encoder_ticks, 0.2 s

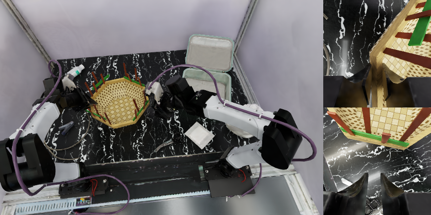R joints 43 75 53 -18 -20 -15, 229 -20 163, 29 74 -61, 93 -38 -1, 21. L joints 8 76 49 -23 25 -22, 327 268 130, 63 -34 -70, 15 -83 54, 18. Camera -179 -18 848, 53 -3 -85, -9 -100 -1
2538,2907,2652,1839,1824,1877,21,2134,2912,2602,1786,2335,1801,18

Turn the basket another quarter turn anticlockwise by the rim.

2538,2908,2655,1838,1830,1878,22,2017,2722,2486,1846,2068,1493,0
